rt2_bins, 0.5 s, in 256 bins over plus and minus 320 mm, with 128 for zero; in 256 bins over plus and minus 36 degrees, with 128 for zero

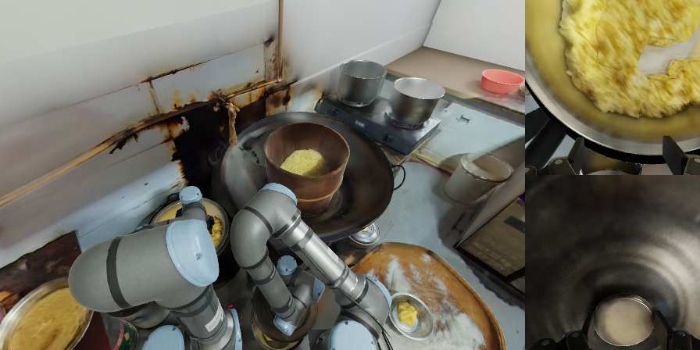R 236 -108 522, -17 0 -99, -14 -99 2, 62. L 420 237 789, -4 2 -100, 91 -40 -4, 78. Camera -101 -38 1747, 69 1 -72, -1 -100 -3

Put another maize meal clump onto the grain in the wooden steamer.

0 126 133 83 131 132 136 125 137 145 115 129 133 121 31
